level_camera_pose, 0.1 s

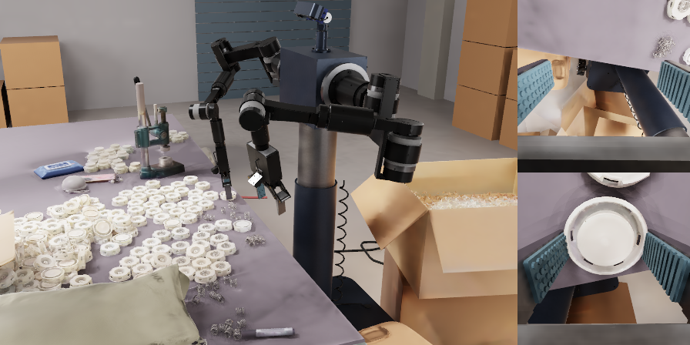R -121 853 2092, 14 99 2, -10 0 99, 61. L 37 634 1467, 14 94 31, -58 -17 80, 84. Camera 873, 0 34 94, 100 0 0
R470713773514599502490500599061 L509659617514594531442483580084

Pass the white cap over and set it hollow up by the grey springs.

R470710773514599502490500599048 L508660620515592536439480577084
